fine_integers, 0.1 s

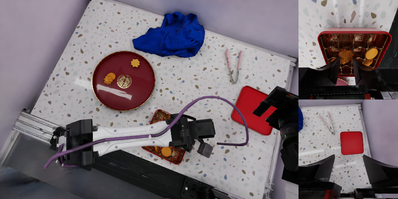R 362 -348 262, 75 -24 -61, -19 -97 15, 89. L 196 -97 75, -1 -27 -96, -100 7 -1, 40. Camera 153 0 757, 20 8 -98, 35 -94 0
36180,-34760,26218,26400,-1576,12545,8920,19575,-9729,7502,19975,-21523,2788,3957

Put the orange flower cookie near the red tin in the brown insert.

36190,-34765,26241,26392,-1583,12555,8920,19618,-9821,6895,19842,-21559,2805,5458
